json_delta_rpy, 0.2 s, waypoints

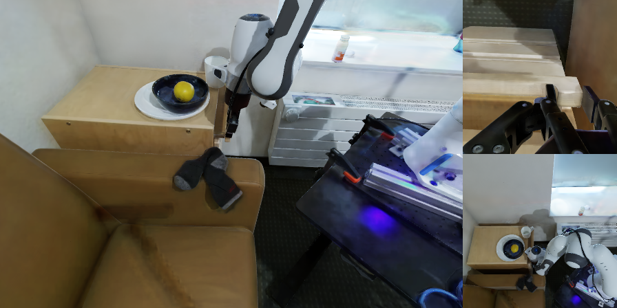R 499 219 -15, 9 7 -99, -70 71 -1, 30. Camera 101 633 468, 47 -51 -72, -69 -72 6

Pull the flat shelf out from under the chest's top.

{"arm": {"position": {"x": -61.1, "y": -60.0, "z": 0.0}, "rotation": {"roll": -0.5, "pitch": 1.7, "yaw": -0.2}, "grip": 0.00}}
